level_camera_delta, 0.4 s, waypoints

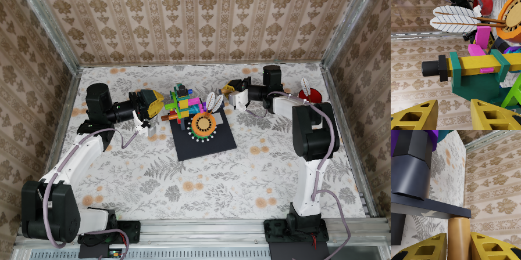R 99 834 652, -88 30 36, -11 -87 47, 18. L -125 687 499, 90 15 42, -14 99 -6, 26. Camera 965, -2 87 50, 100 2 0

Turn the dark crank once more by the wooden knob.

R501534497496500499497 L500500500500500500499
